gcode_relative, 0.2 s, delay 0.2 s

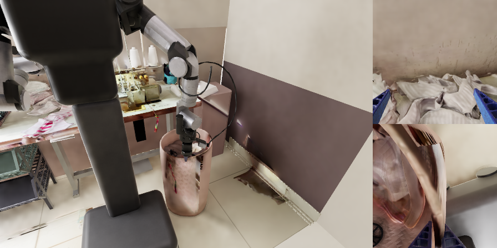R -121 -395 -202, 6 -6 -100, -93 37 -8, 12. L 442 215 229, 95 -15 -27, -15 -99 2, 103. Camera -855 -107 520, 79 -31 -52, -36 -93 0

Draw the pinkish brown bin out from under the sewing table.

T1 G91 G1 X-2.8 Y1.3 Z0.1 A0.0 B0.0 C0.0 S0.0
